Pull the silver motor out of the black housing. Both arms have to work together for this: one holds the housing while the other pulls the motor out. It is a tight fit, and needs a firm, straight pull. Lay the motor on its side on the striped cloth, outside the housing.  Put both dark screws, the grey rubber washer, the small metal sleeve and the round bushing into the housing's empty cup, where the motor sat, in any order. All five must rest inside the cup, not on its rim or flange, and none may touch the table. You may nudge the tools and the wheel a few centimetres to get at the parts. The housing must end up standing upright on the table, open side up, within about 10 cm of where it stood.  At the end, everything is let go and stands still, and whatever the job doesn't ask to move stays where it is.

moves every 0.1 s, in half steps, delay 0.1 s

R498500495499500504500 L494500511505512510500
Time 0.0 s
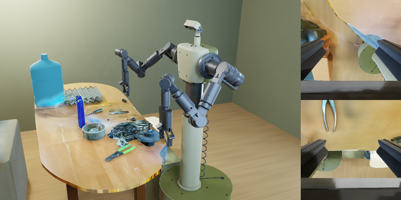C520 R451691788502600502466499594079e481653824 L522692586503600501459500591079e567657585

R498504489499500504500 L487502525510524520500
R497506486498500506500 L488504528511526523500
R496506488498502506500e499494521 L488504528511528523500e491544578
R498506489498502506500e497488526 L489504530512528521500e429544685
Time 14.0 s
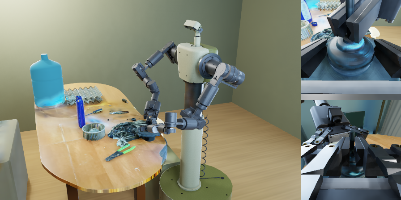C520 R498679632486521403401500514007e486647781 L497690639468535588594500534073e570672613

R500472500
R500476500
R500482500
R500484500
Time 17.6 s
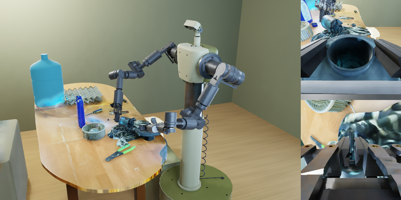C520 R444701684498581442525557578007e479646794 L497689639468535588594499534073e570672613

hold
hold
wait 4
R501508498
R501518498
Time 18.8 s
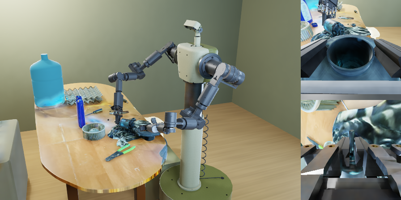C520 R445706684500581441528556578007e481648794 L497689639468535588594499534073e570672613

R500520500
R500520500
R500510500500500500519
R499504502500500500519
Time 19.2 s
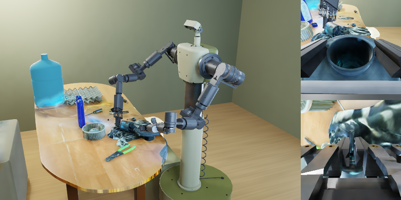C520 R445710684500581441528557577008e482649794 L497689639468535588594499534073e570672613

R500500500499500502518
R499502502499500502506
R499504502
hold
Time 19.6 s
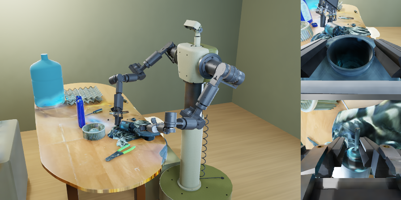C520 R445708683500580440528558576025e482649795 L497689639468535588594499534073e570672613

hold
R498482516
R500462530
R498452525
R499448515
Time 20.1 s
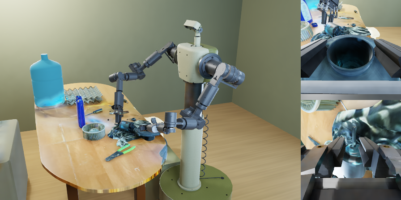C520 R445704687500580440528558577025e480649798 L497689639468535588594499534073e570672613

R499444510
R500446511
R500470506
R499494502
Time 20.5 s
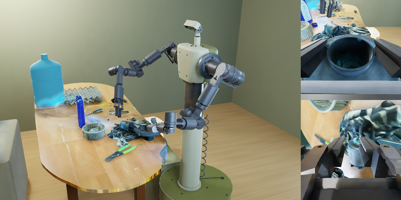C520 R445693689500580440528558577025e478645800 L497689639468535588594499534073e570672613

hold
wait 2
R484512528506500502500e495494509
R443544607521498506500e485486541
R401574705539498510500e479476582
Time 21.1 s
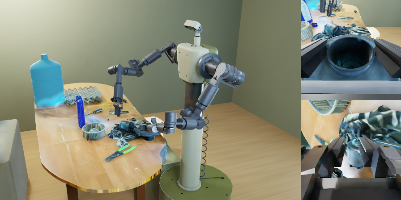C520 R442695695499582443527555579025e477643803 L497689639468535588594499534073e570672613

R384580788552500510500e478466615
R395564840557502506500e487456631
R443528707532504501500e494472581
R462510705529504497500e502470577
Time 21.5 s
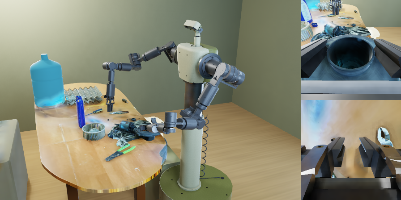C520 R421709752495597475524526594025e473636825 L497689639468535588594499534073e570672613

R473504777539500493500e508458601
R486494769537506492500e514458596
R500488659521504495500e511474557
R502494560508502496500e505488521
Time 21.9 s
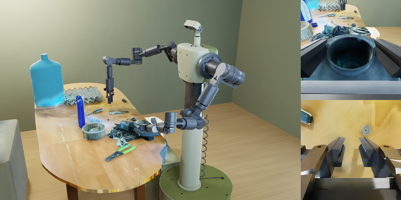C520 R417709801499600498526502597025e475630841 L497689639468535588594499534073e570672613

R501498509
hold
hold
hold
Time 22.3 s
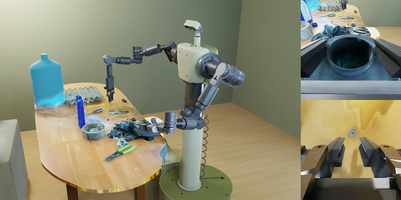C520 R417709806500600500526500596025e475628844 L497689639468535588594499534073e569671613

L495496507499502497490e493496502
L482490526492508493490e476486502
L466482547483514489490e457472502
L456474563474518489490e439458504
L452468568465518490490e430448505
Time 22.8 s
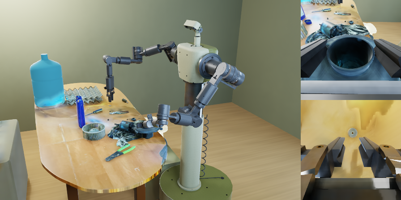C520 R417709806500600500526500596025e475628844 L492687646478545587596496527073e563667613

L451466565460516492490e429440508
L452464557457512495490e433436510
L458466545460508498490e443438511
L468472531467504503490e458450510
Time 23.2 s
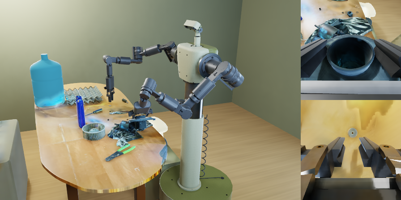C520 R417709806500600500526500596025e475628844 L481679660490571570598497518073e549655615

L479482516480502503490e476470506
L492494506493502502490e490486503
hold
hold
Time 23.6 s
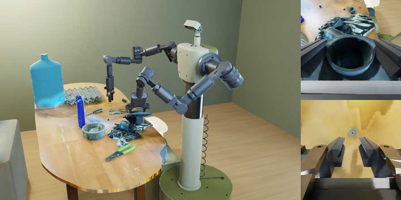C520 R417709806500600500526500596025e475628843 L479676663490577563599499517073e544649617

hold
hold
R493518502e502510494
R483550507e502528482
R482556508e505532481
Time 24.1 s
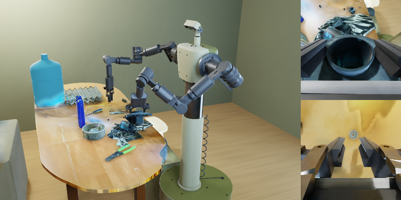C520 R415711806499600500526500597025e475629843 L479677663490577563599499517073e544649617

R496530505e503516492
R500508500
hold
hold
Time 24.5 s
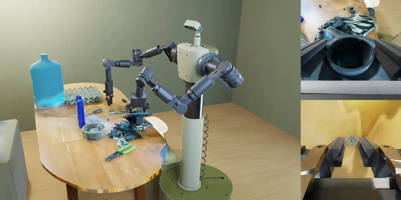C520 R414717807500600500526500597025e475633840 L479677663490577563599499517073e544649617

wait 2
R498502499
R498504499
hold
R498504499
R500504500
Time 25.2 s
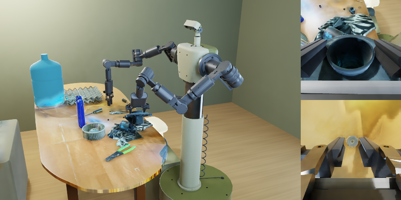C520 R414718807500600500526500596025e475633840 L479677663490577563599499517073e544649617

R500504500
hold
R499504502
hold
R500504500
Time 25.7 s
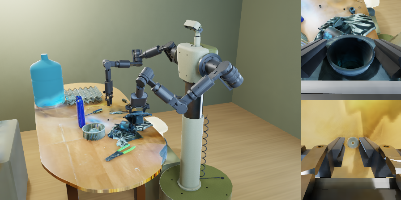C520 R414718807500600500526500597025e475633840 L479677663490577563599499517073e544649617

hold
R500504500
R500504500
R500504500
hold
R500504500
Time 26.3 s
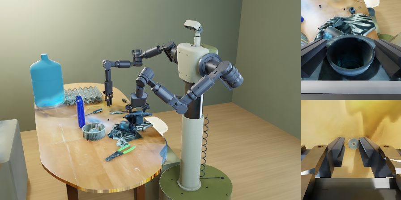C520 R413719806500600500526500596025e475633839 L479677663490577563599499517073e544649617

hold
R499504502
R499504502
R500504500
